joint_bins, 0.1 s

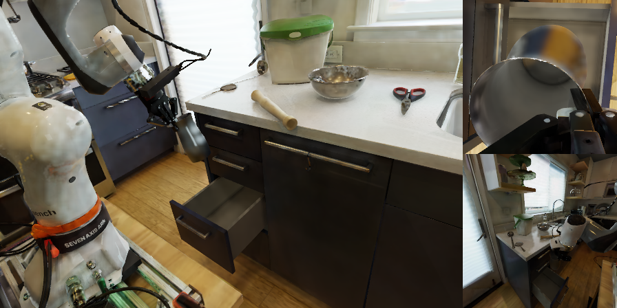R joints 12 -3 18 -150 -39 146 -29, 411 178 -3, 27 -27 -93, -96 -7 -26, 5. Camera -84 -563 374, 61 61 -51, 65 -75 -13

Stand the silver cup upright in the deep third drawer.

127 137 127 130 108 132 146 0
